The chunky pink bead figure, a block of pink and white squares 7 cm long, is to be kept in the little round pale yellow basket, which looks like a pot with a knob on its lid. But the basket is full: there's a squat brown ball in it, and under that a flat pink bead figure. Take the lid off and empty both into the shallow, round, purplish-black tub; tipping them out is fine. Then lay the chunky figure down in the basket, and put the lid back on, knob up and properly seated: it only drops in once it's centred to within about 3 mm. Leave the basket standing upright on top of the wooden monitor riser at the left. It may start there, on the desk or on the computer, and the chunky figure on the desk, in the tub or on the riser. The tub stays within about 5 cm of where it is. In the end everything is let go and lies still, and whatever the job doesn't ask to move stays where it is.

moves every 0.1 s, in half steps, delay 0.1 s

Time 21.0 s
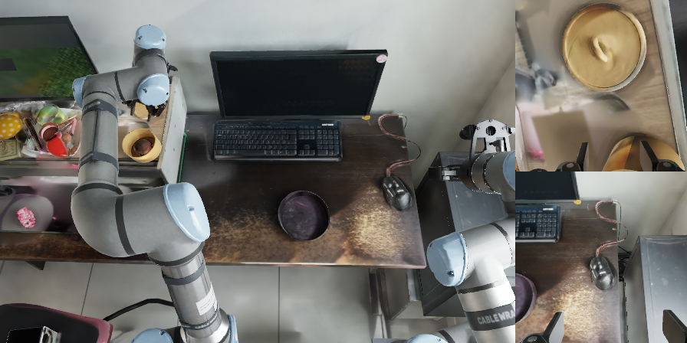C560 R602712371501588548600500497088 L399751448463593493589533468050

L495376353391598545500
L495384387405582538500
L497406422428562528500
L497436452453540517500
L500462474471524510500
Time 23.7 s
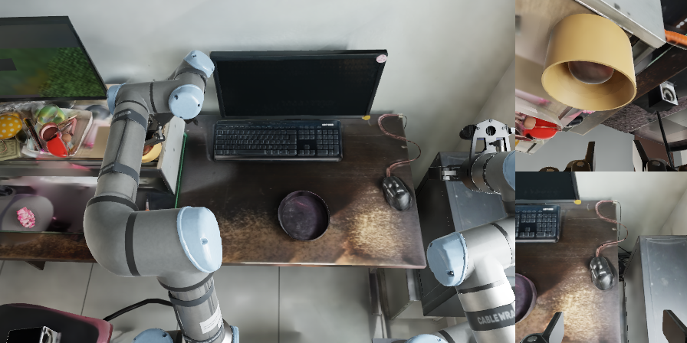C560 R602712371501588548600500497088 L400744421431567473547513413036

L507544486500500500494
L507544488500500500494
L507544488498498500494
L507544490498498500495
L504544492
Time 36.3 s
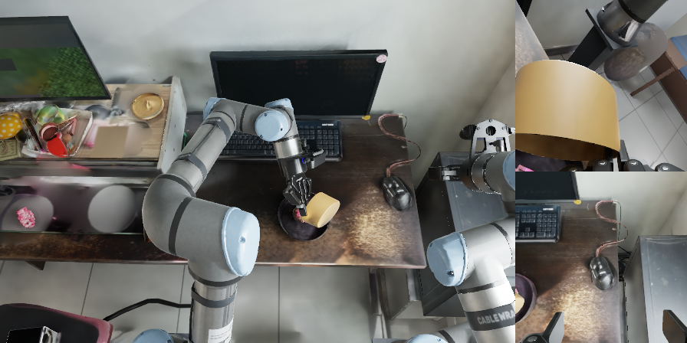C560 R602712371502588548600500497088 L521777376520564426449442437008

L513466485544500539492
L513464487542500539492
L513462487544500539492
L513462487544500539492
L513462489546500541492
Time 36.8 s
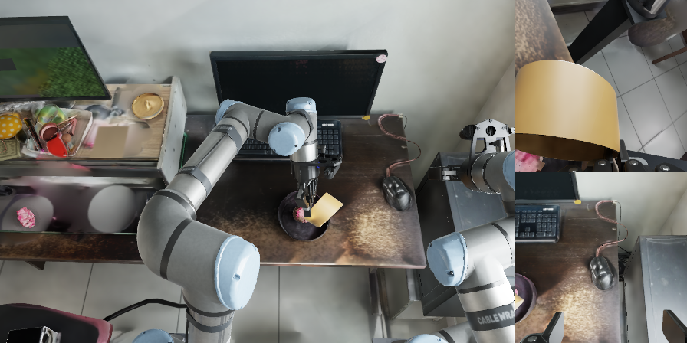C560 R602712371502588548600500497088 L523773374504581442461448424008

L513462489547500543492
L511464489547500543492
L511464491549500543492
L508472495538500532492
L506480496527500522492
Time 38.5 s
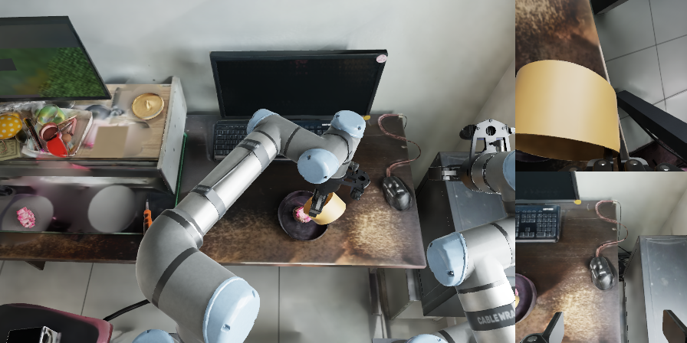C560 R602712371501588548600500497088 L525766371478593472473466410008

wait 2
L495502510
L478504539506502498492
L449506581514504497492
L412506633526508496492
L367504680536510496492
L318496719548512501492
L345494679540510502492
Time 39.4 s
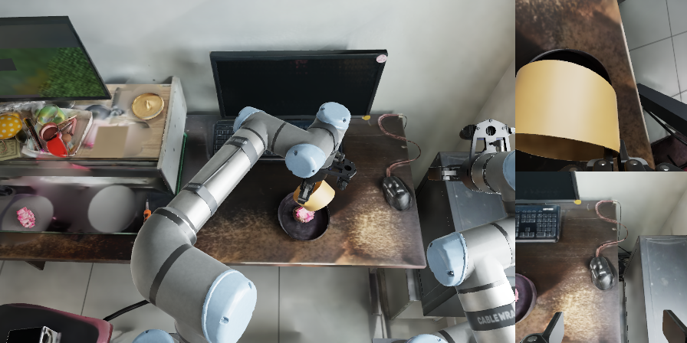C560 R602712371501588548600500497088 L516767385479596480471475408008

L306484692544510507492
L353486639532508506492
L304474658539508512492
L251460669545506521492
L287462637537504520492
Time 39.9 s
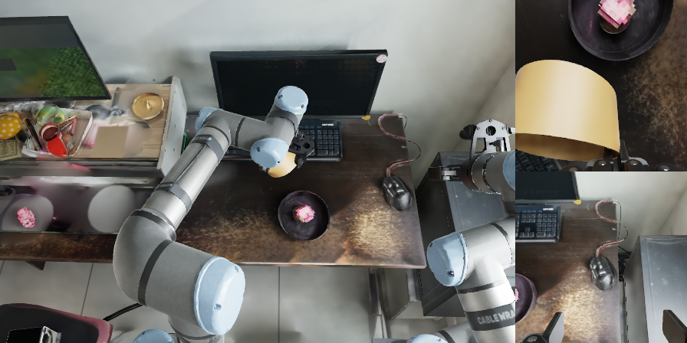C560 R602712371501588548600500497088 L490766412476597502466493406008

L237448636542502529492
L302456594531500522492
L254442591534498530492
L312452562525498524492
L262436555528494534492
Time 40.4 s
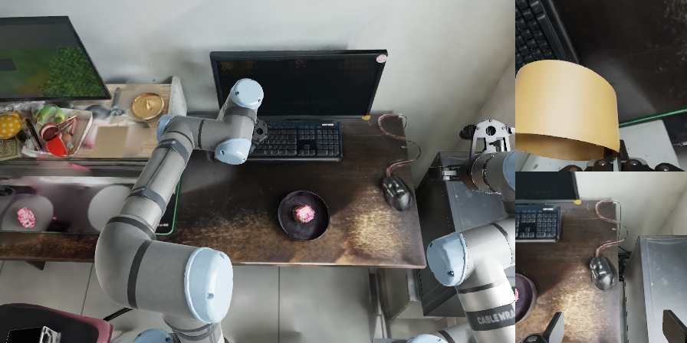C560 R602712371501588548600500497088 L455760431464591520465507407008

L227422539528490540492
L274434526522492535492
L253424509522488539492
L256422489517486541492
L261420473515484541492
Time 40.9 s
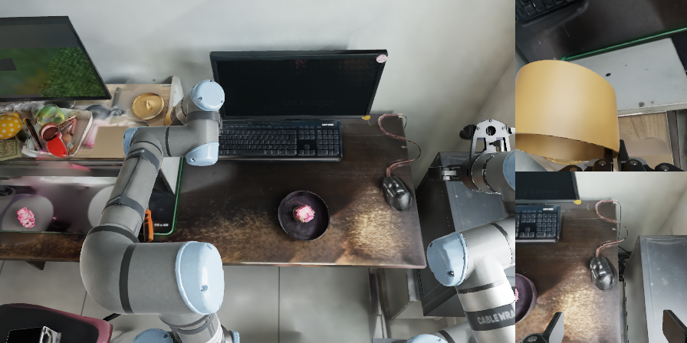C560 R602712371501588548600500497088 L420751437448580529467512407008

L286426463514484537492
L336440464510486529492
L394458471507490520492
L437474482503494512492
L469484490502498506492
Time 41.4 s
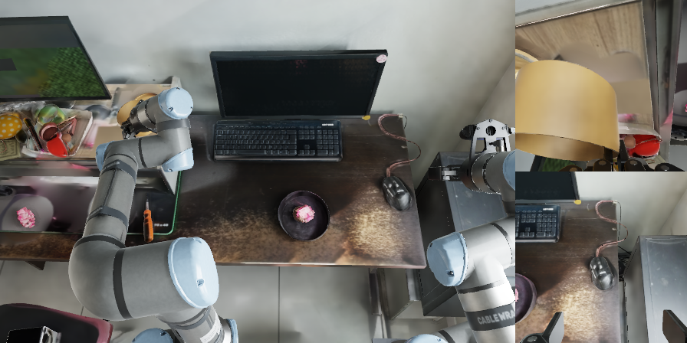C560 R602712371501588548600500497088 L391742433433568530471513405008

L484490495
L492494498
L496494498
L500496498
hold
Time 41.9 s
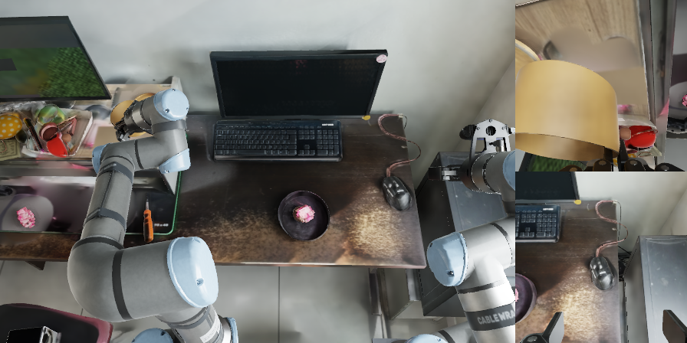C560 R602712371501588548600500497088 L388740432432567529471513405008

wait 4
L502512502
L500522502
L500532502
L500540502
L500542500
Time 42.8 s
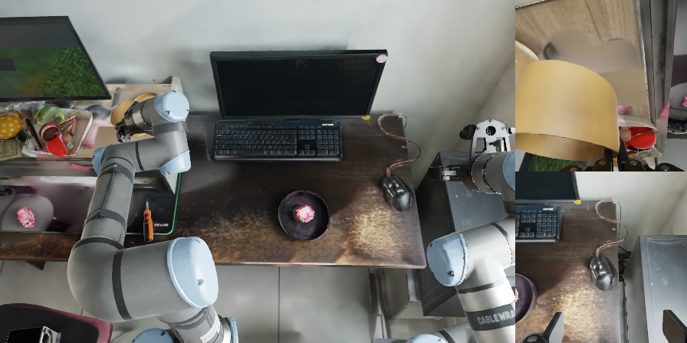C560 R602712371501588548600500497088 L388742432432567530471513405008

L500544500
L498544500
L498546500
L498546500
L498546500
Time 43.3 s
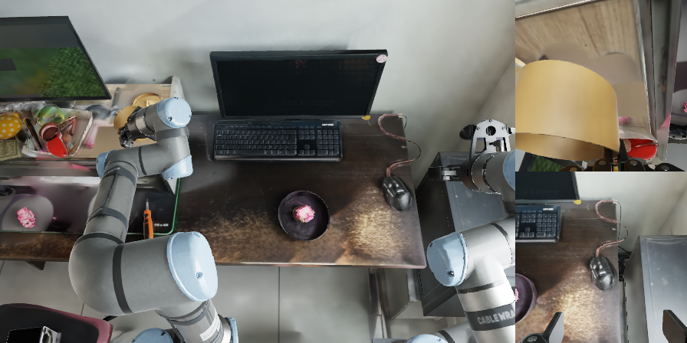C560 R602712371501588548600500497088 L388748432432567530471513405008

L498546500
L498546500
L498546502
L498546502
L498540500
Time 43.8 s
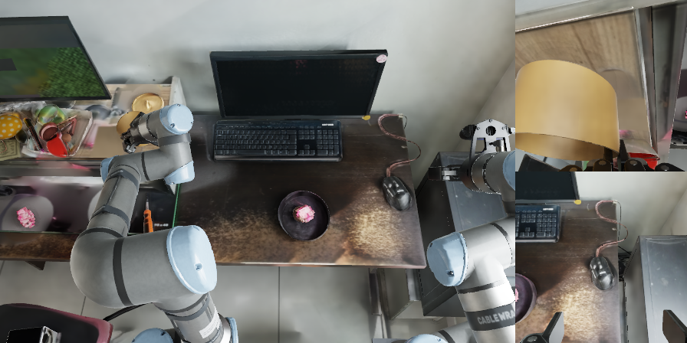C560 R602712371501588548600500497088 L388754432432567530471513405008

L498534500
L498530500
L498526500
L498520500500500500518
L498514500500500500518
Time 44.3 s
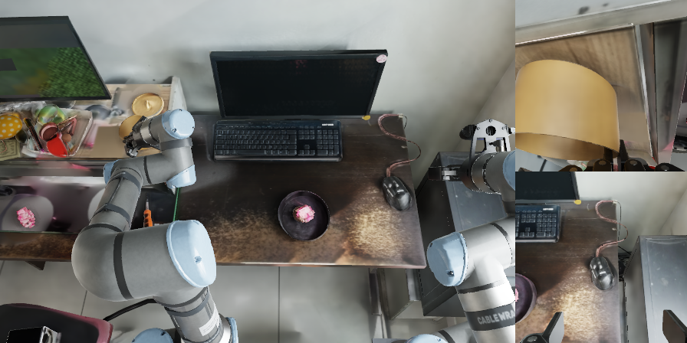C560 R602712371501588548600500497088 L388759432432567530471513405008

L498510500500500500518
L498508500498500500518
L498506500498498500512
L498504500
hold
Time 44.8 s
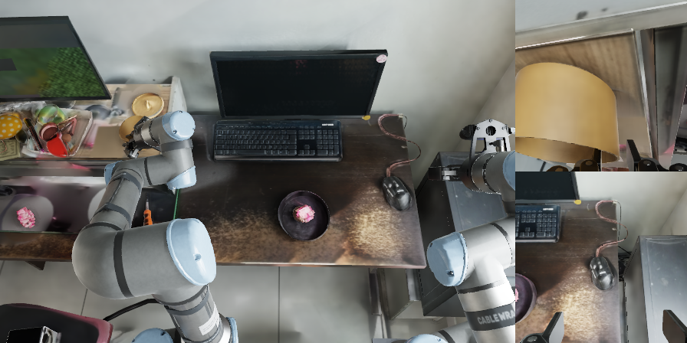C560 R602712371501588548600500497088 L388760432432567530471513405026

hold
hold
hold
hold
hold
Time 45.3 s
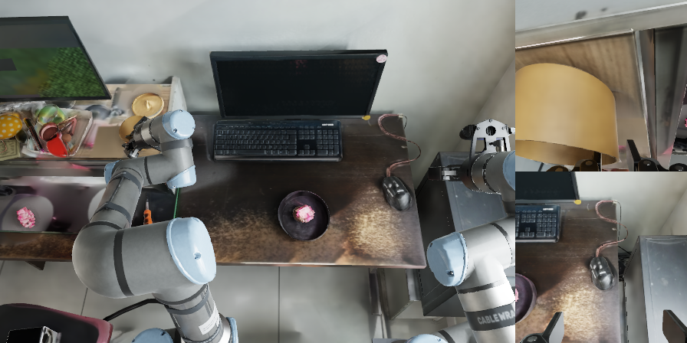C560 R602712371501588548600500497088 L388760432432567529472513405026

L502488500
L502478500
L502468500
L502458500
L500456500502502500506
L500454500502502500506
L500452500502502500519
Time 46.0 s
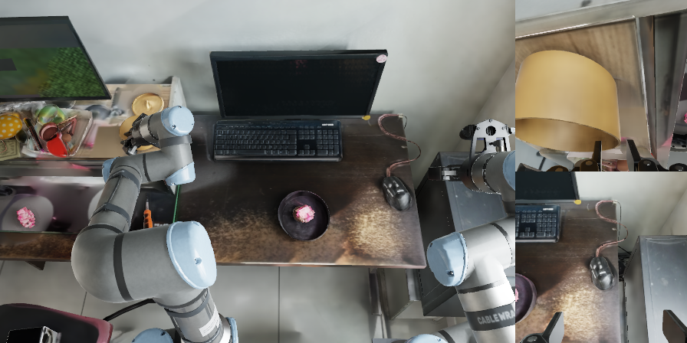C560 R602712371501588548600500497088 L388756432432567529472513405026

L500452500500500500519
L500452500500500500530
L500452500500500500528
L500464498500500500520
L500474498500500500515
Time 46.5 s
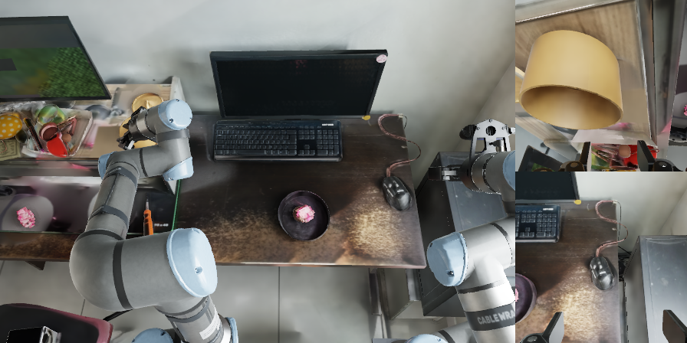C560 R602712371501588548600500497088 L388749432432567529472513405050

L500484498500500500506
L500490500
L500494500
L500496500
hold
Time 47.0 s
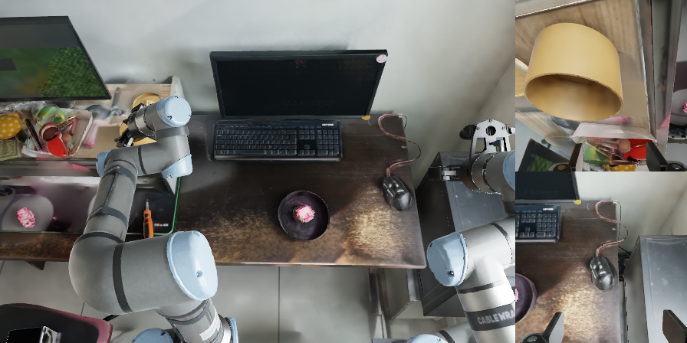C560 R602712371501588548600500497088 L388747432432567529472513405060

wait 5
L490504495498500500500
L463510480490502499500
L423522457478504497500
L378534426464508492500
L340546394453512487500
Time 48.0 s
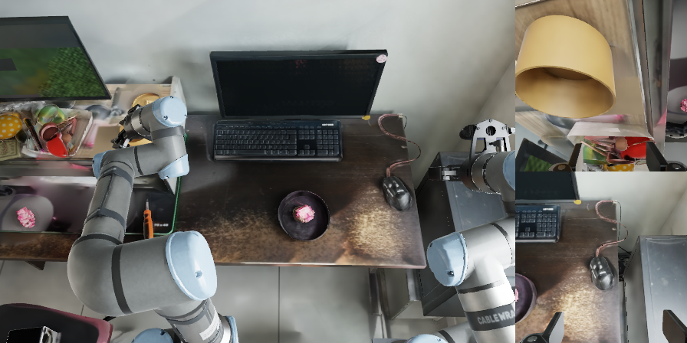C560 R602712371502588548600500497088 L384747430432568527471510405060

L314556362445516481500
L304562335443518474500
L348550364455514477500
L357550351457516475500
L369550344462518472500
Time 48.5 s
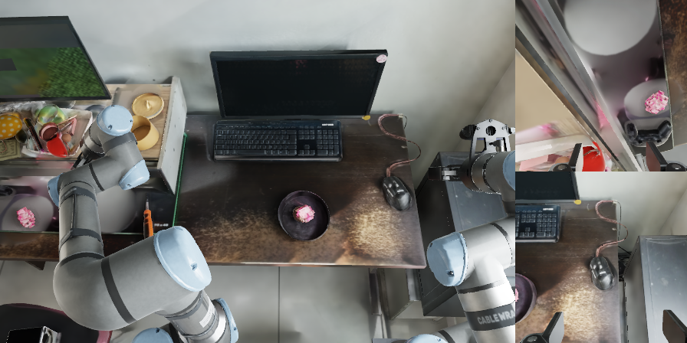C560 R602712371502588548600500497088 L358755411440579513464488407060

L376550334464520470500
L390548335470520468500
L411542354476518472500
L439532386483514477500
L463522426489510485500
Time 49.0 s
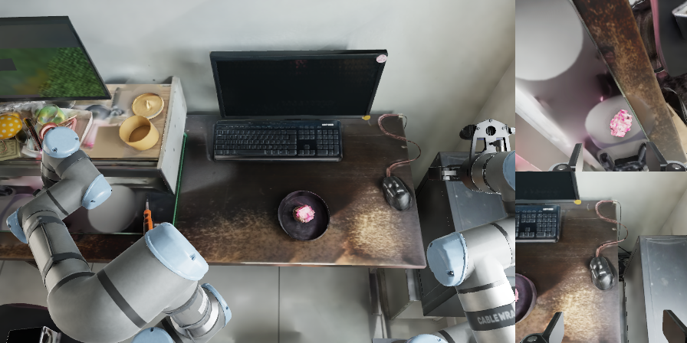C560 R602712371502588548600500497088 L340761388453588503453478414060

L481514455495506492500
L491508477496504496500
L497504488
L498504494
L500502496
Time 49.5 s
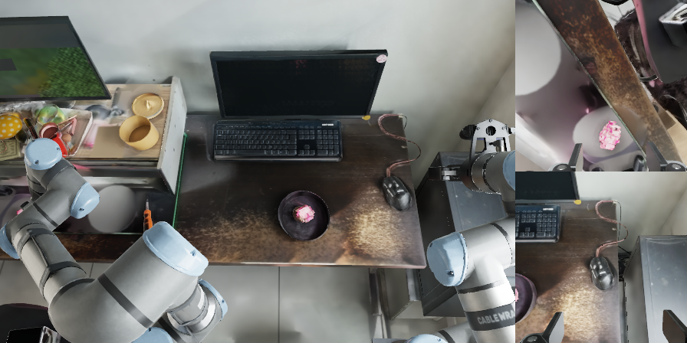C560 R602712371502588548600500497088 L337763381457590502449478417060

hold
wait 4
L489504509500502496500
L458514527497506490500
L415532553491512479500
L365556576488520467500
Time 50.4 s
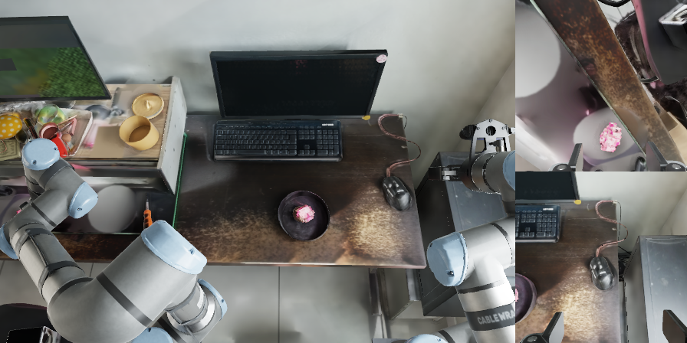C560 R602712371502588548600500497088 L335764382459591501448478418060

L320586591485526457500
L290618593487530449500
L329602572491524457500
L326620561495524456500
L335628550497522458500
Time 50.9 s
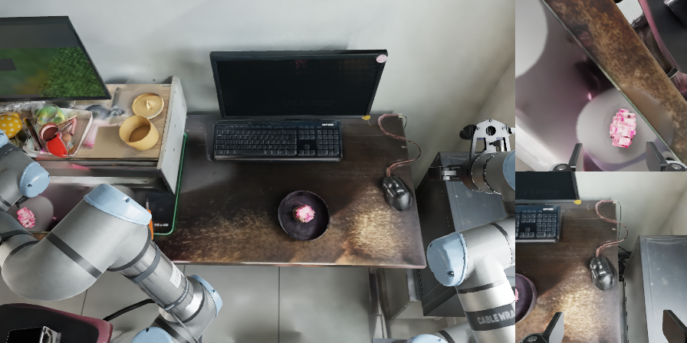C560 R602712371502588548600500497088 L311776394479598499434485426060

L345630538498520460500
L374612528500518468500
L413582517501512478500
L447550509501508486500
L472528504500504492500
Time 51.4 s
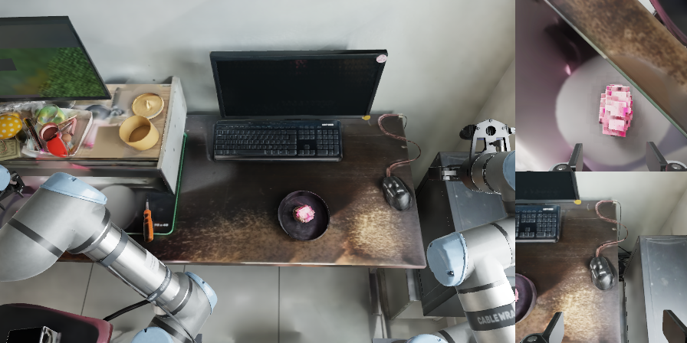C560 R602712371502588548600500497088 L290792399497600499426497433060

L486514503
L492508501
L496504502
L498504502
hold
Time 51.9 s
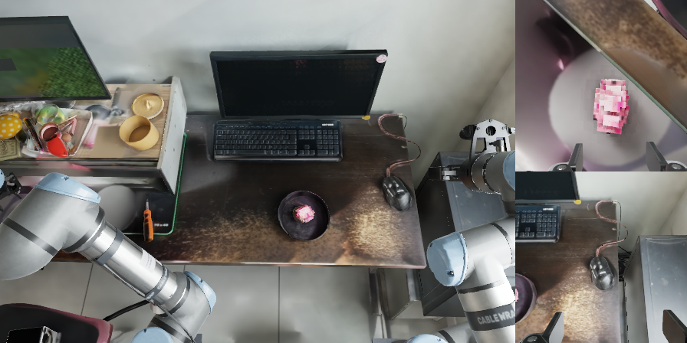C560 R602712371502588548600500497088 L288794400500600499425500434060

hold
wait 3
L506506494500502500500
L511514489500504500500
L515520483500508500500
L517522481500510502500
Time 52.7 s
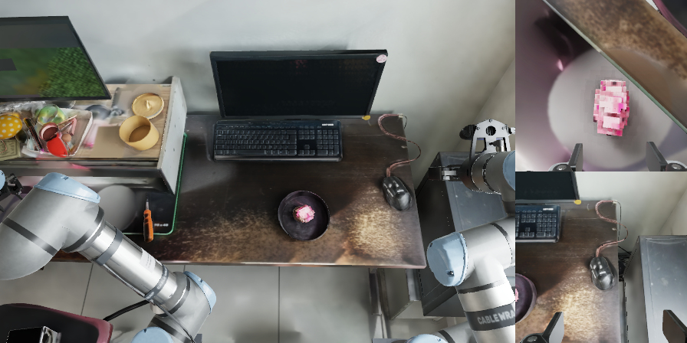C560 R602712371502588548600500497088 L288796399500600499424500435060

L517524479500510502500
L517526477500510502500
L517526477500510500500
L515528479500510500500
L513530483500510500500
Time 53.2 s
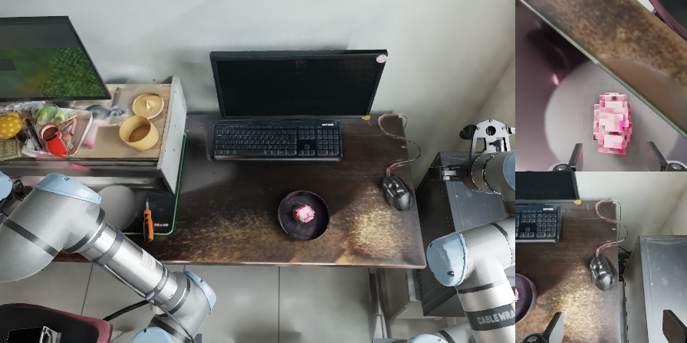C560 R602712371502588548600500497088 L291800397500600499421499439060

L511532485500508500500
L507536490
L504538492
L502540496
L502542496
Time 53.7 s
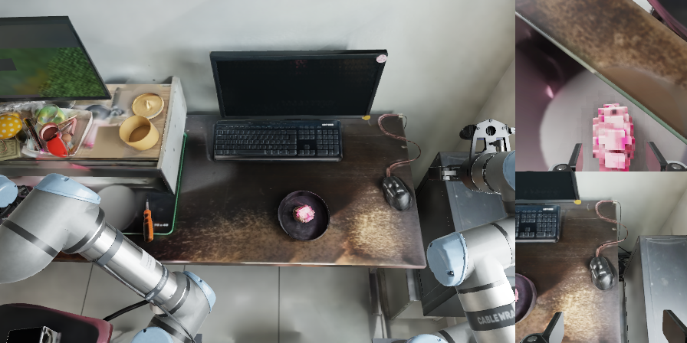C560 R602712371502588548600500497088 L292805395500600499419499442060

L502534498
L500530498
L500528498
L500522498500500500460
L500516498500500500460
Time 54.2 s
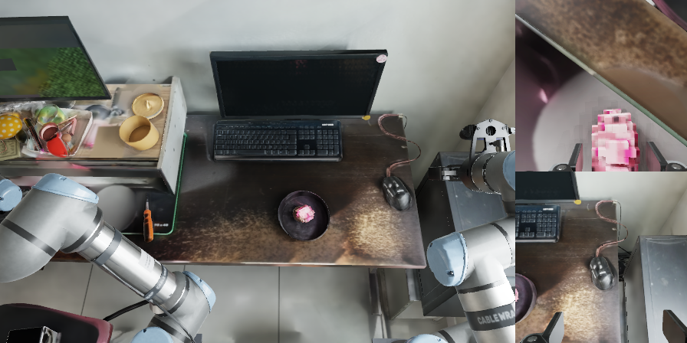C560 R602712371502588548600500497088 L293810395500600499419499442060

L500510498500500500460
L500506498
L500504498500500500460
L500502498500500500460
L502502498500500500460
